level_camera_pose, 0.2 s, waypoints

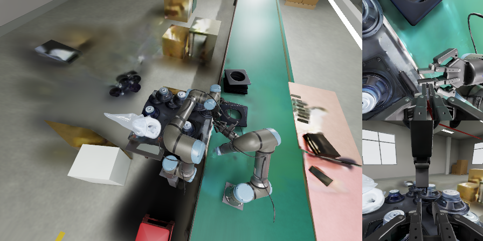R 306 1054 673, -67 0 74, 74 0 67, 23. L 296 1002 671, 18 96 -19, 65 -26 -71, 7. Camera 1304, 1 84 55, 100 -1 0
R577764418433500574574500567023 L574750418518596481565474429007

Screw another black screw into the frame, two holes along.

R577764418433500574574500567024 L575749417518596481565474429000
